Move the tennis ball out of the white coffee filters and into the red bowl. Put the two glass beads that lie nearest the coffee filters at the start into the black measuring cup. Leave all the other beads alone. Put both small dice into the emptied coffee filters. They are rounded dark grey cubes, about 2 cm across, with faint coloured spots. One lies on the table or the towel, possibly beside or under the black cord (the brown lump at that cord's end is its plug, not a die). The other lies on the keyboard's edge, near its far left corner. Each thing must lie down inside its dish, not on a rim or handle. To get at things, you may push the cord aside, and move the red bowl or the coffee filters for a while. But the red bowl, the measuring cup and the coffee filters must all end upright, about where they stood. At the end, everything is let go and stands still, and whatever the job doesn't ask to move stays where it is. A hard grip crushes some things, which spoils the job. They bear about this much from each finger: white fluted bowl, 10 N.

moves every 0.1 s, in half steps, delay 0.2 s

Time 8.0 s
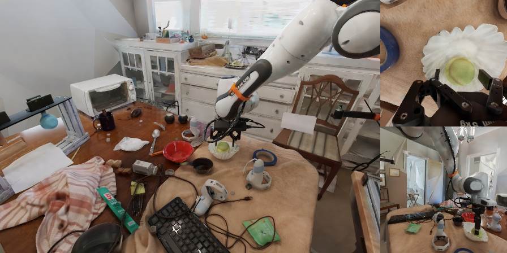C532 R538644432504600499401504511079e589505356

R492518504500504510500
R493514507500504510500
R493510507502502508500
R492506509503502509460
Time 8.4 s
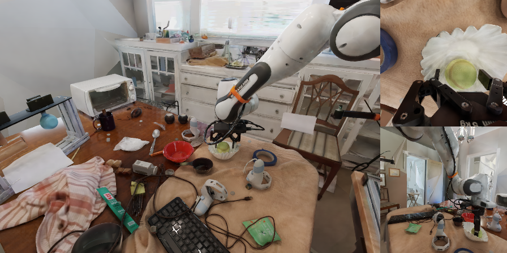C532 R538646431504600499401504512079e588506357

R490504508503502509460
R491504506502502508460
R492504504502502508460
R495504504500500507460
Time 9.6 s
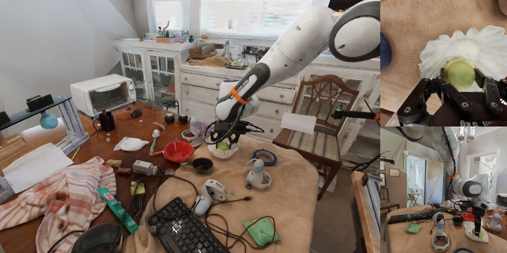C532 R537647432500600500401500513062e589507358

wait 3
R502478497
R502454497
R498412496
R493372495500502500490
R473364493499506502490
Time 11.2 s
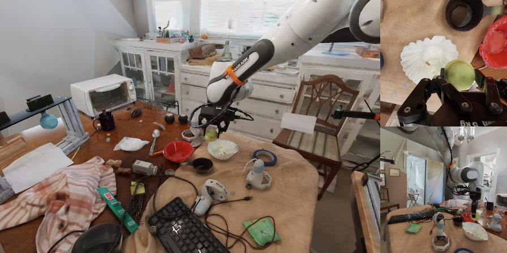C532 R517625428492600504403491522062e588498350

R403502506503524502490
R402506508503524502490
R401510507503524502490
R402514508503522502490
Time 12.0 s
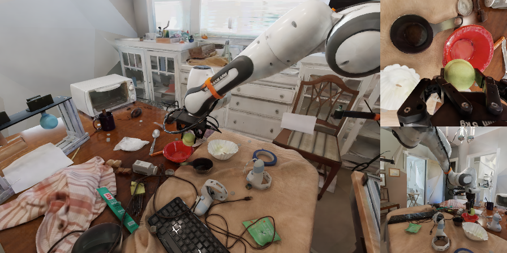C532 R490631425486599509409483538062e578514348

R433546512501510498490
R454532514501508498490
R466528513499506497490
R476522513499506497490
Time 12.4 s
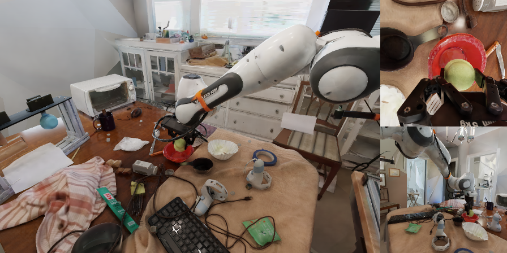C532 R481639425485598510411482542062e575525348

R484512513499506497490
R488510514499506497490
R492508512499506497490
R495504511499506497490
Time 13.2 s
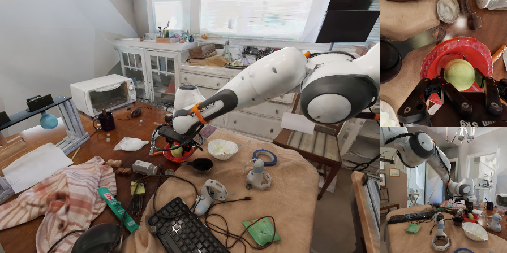C532 R480647425485598510411482542062e574535349

R503496514499506497490
R502496511499506497490
R502496511499506497490
R502496511499506497490
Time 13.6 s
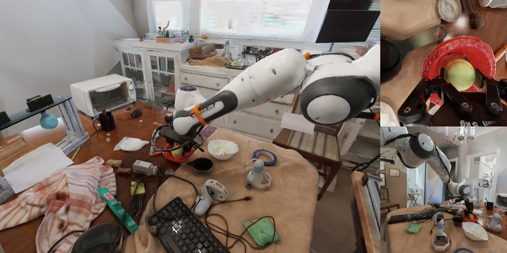C532 R480648426485598510411482542062e574536349

R502498511
R503498509499506497514
R503498509499506497512
R502498508499504497512
R501496506499502497505
R498494503
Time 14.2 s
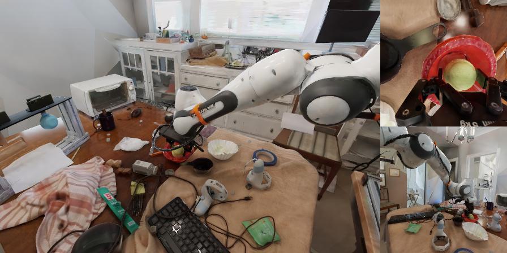C532 R481648426486598510412483544074e574537350

R497492501
R498494499
hold
hold
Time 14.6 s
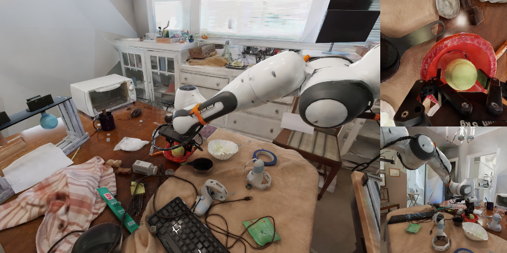C532 R480647427486599510412483544074e574538350

hold
R503478499
R503456499
R501428491
R502406480
R502420448498502496500
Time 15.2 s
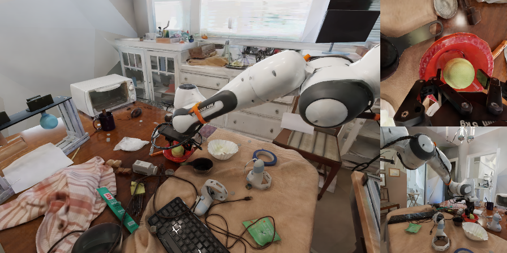C532 R479645428485598511412482544074e574536349

R505442419496506495500
R507466398496510492493
R509482389496512492493
R509488392497512493490
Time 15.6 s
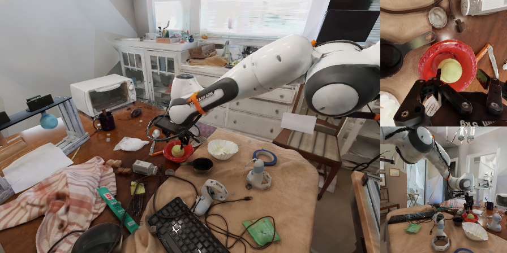C532 R476635421486598510413483546072e573528346

R509490396498514496495
R508488401498514496491
R506488404499514497495
R504486406498516499491
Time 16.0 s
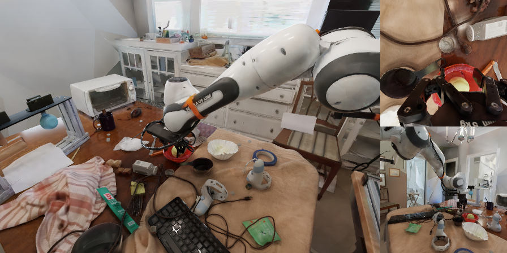C532 R474635406490599508415487552060e570522338

R503488405498516499494
R503488405498516499488
R503488405498516499494
R503490405497516498489
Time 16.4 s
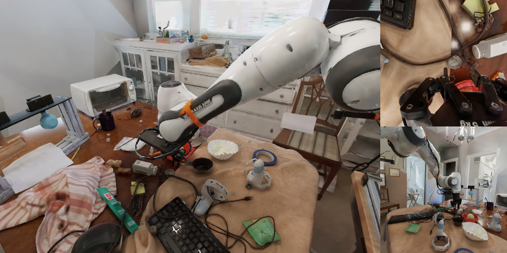C532 R472635392493600507419490558050e568518331

R501490403496516499495
R501490403496518499494
R504490403494518498500
R505490401494518498500
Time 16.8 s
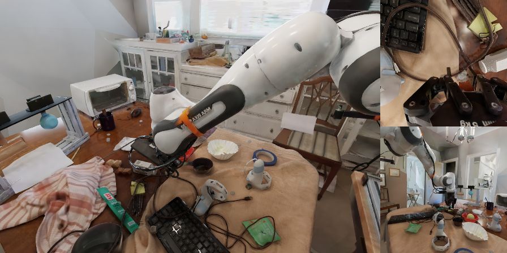C532 R470636378495600506424492564038e567516325

R503492400492516497500
R506492400493516495500
R506492400493516495500
R505492399493516495500
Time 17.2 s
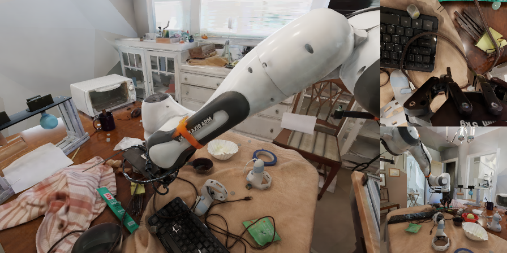C532 R467636365497600505429494570038e566515319

R505492399492516497500
R504492403492516497500
R505494409492514497500
R508492435494510498500
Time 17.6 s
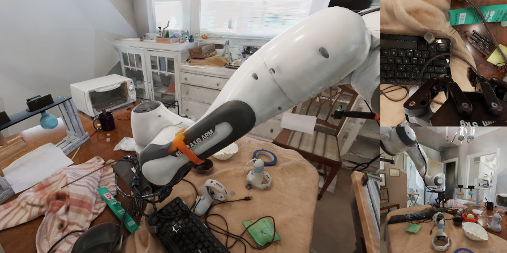C532 R465637350499600503434497575038e565515313

R508494442494508498500
R509494448494508498500
R510494458496508499500
R508496457496506499500
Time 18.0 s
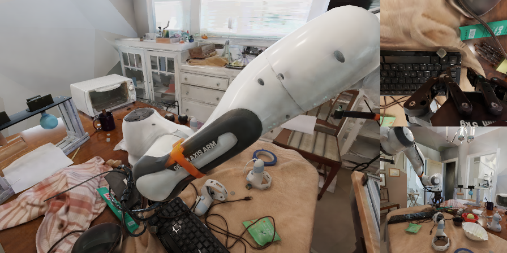C532 R464637342500600502437498577038e565515309

R509496460496504499500
R508498464
R508498467
R509500470
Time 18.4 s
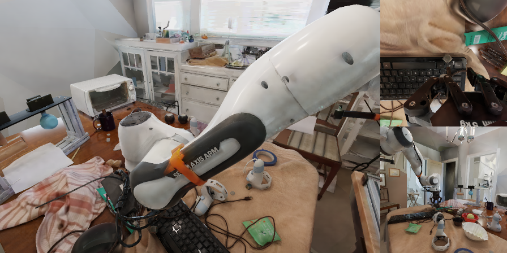C532 R464637337500600502438499579038e565515307

R509502470
R508502474
R509508480
R510512482
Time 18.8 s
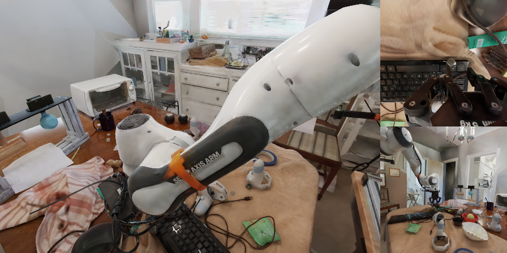C532 R464637334500600502438499579038e565515306

R509512487
R509510487
R506506487
R505502486
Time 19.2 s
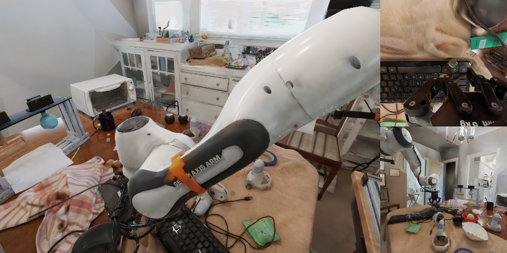C532 R464638334501600502438499579038e565515306

R504502488
R504502488
R505502489
R503500492
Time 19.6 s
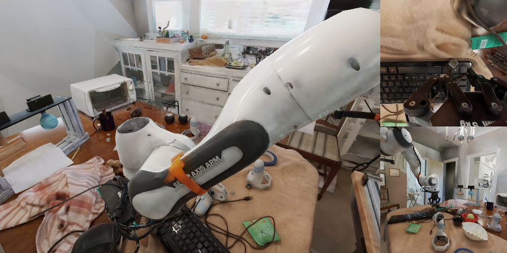C532 R464639333501600501439500579038e565515306

R503498495
hold
R500496500
R499494502
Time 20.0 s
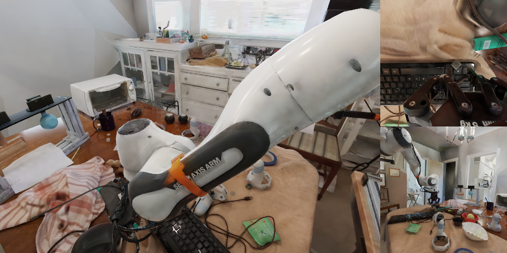C532 R465639332501600500439501579038e565515305

R500494500
R500494500
hold
hold
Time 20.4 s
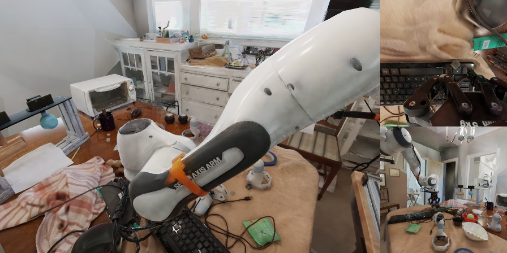C532 R465639332500600500439500580038e565515305

hold
hold
hold
hold
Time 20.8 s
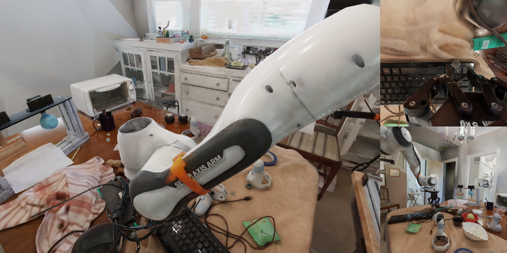C532 R465638332500600500439500579038e565514305

hold
R499504502500486500500
R497504501500472500500
R497508501500460500500
R497512505500454500500
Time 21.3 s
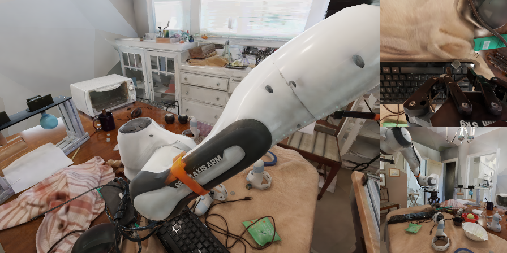C532 R465639332500600500435500576038e565514306

R496516509503450499500
R495520511503448499500
R494524513504446498500
R492530512506446499500
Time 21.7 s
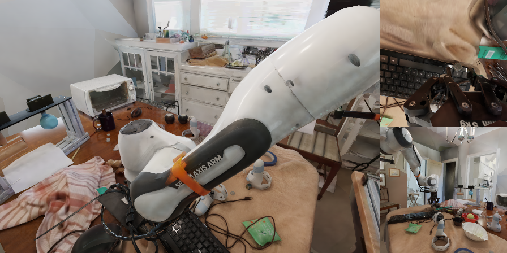C532 R465640331500600498419501558038e565514307

R491536513506458499500
R490542515504472501500
R490538515504484501500
R489536516504490501500
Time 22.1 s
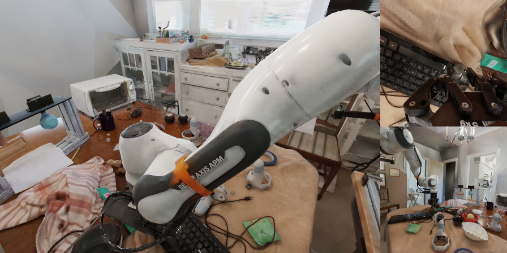C532 R465642330500600498408501539038e565515308

R490532515506494499500
R488530514506496499500
R488530514506496499500
R490532515
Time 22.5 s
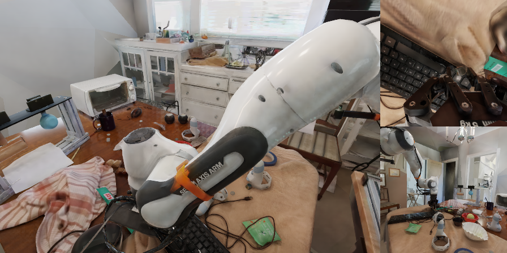C532 R466646330500600498407501536038e565517309

R491530513
R491530513
R489530512
R489530512
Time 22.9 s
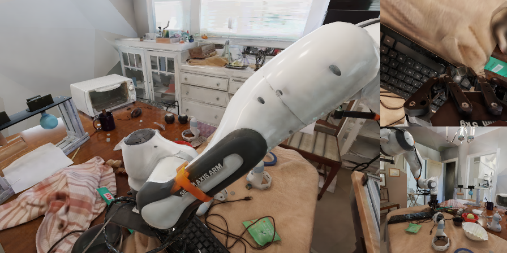C532 R466646330500600498407501536038e564518309

R490530510
R490532510506498499462
R492530509503500499462
R488522506503500499466
R487510505502502501476
R491508503502502501484
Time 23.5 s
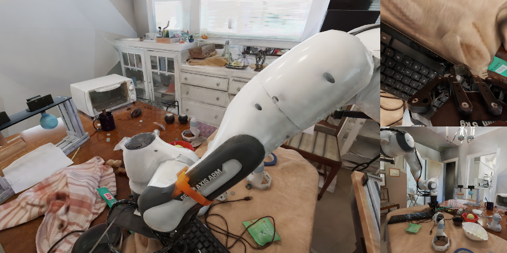C532 R466649331500600499406501535017e564519309

R491508503502502501484
R491506503502502501484
R491506503
R491506503
R491506503
R491484503
R491462503
R502424518
R514386532
R533378550
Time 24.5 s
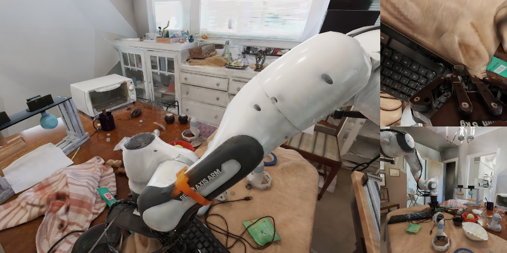C532 R465648332500600499406500535017e564518310

R559382563
R577402568500500493490
R587420570498500492490
R590434570498500492490
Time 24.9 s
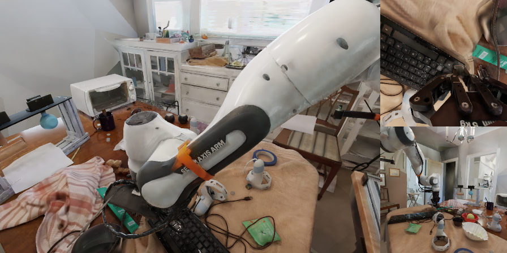C532 R466634340497600500407497535017e567510312

R589442569500500493490
R587448570500498493490
R586450569
R583452570
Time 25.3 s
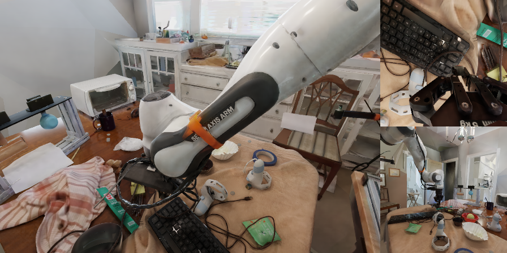C532 R475628351499600500406499535017e572501316

R582456571
R581458573
R580462575
R578464574
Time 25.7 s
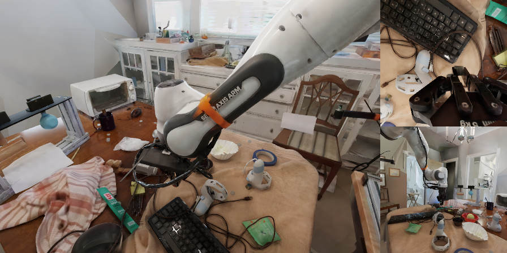C532 R484625362500600500406500535017e575496320

R578466574
R576470572
R576472572
R575474574
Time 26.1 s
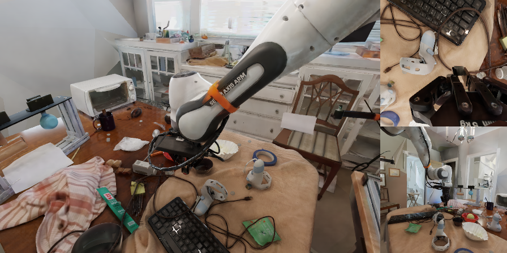C532 R493623373500600500406500535017e579492324

R575476574
R574478573
R574480573
R573482570
